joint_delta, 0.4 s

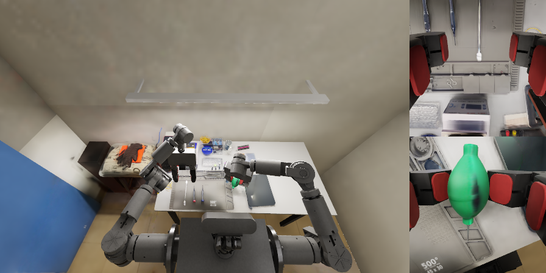R joints 24 106 -26 -67 -64 -77 -81, 442 -171 60, 12 -15 -98, -43 -90 8, 14. L joints -165 -103 136 -48 -55 119 129, 434 216 120, -20 0 -98, 5 100 -1, 106. Camera -59 67 1219, 63 1 -78, 1 -100 0

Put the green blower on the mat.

R395515632428311503456491 L500500500500500500500499
